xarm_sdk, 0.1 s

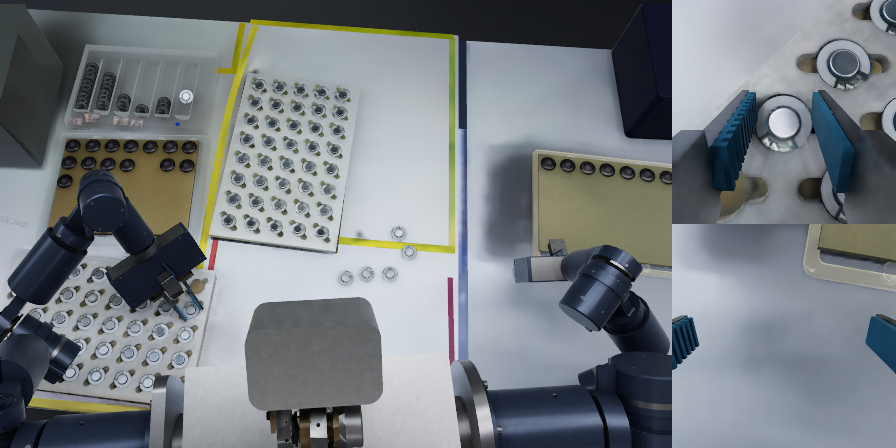R 308 -429 56, 29 0 -96, -2 -100 0, 91. L 283 250 13, -46 -33 -82, -57 82 -1, 30. Camera -47 -12 1155, 40 -2 -92, -6 -100 0
right.set_servo_cartesian([307.6, -429.1, 55.8, -179.7, -16.9, -1.0])
right.set_gripper_position(845)
left.set_servo_cartesian([283.1, 250.2, 12.6, -179.6, -34.6, -145.3])
left.set_gripper_position(277)

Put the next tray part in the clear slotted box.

right.set_servo_cartesian([307.0, -430.8, 54.4, -179.8, -16.9, -1.1])
left.set_servo_cartesian([282.7, 251.2, 13.2, -179.7, -34.6, -145.4])
left.set_gripper_position(113)
